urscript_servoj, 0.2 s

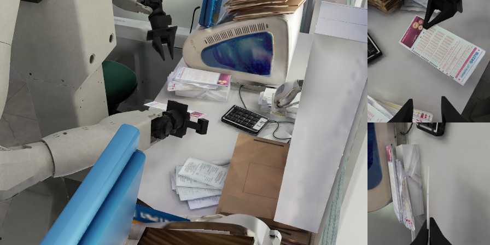R joints -12 -39 58 108 -113 -26 -15, 362 78 83, 15 88 -46, -3 -46 -89, 1. L joints -58 28 23 -136 7 14 50, 239 247 176, 48 -67 -57, -82 -58 -2, 27. Camera 705 -997 989, -24 73 -64, 95 31 0
servoj([-0.2126, -0.6846, 1.0108, 1.8781, -1.9743, -0.4549, -0.2648]) # right
rq_move(252) # right
servoj([-1.0168, 0.4849, 0.3957, -2.3665, 0.1183, 0.2433, 0.8686]) # left
rq_move(179) # left

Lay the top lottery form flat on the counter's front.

servoj([-0.1892, -0.7347, 0.9825, 1.9138, -1.9690, -0.4590, -0.3663]) # right
rq_move(255) # right
rq_move(178) # left
